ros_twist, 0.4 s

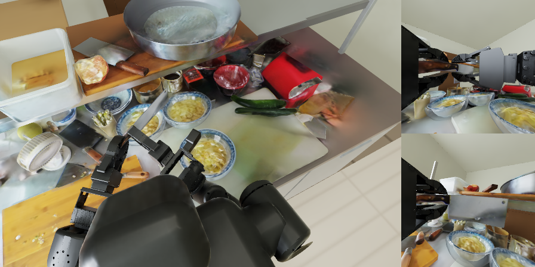R 427 -24 232, 89 45 9, 16 -11 -98, 31. L 420 18 226, 76 -62 19, 15 -10 -98, 31. Camera -20 -46 819, 50 -24 -83, -44 -90 0

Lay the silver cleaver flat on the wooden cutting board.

right_twist: {linear: {x: -0.001, y: 0.002, z: 0.001}, angular: {x: 0.01, y: 0.01, z: 0.02}}
right_gripper: {position: 0.056}
left_twist: {linear: {x: 0.000, y: 0.001, z: -0.003}, angular: {x: 0.00, y: 0.00, z: 0.00}}
left_gripper: {position: 0.000}
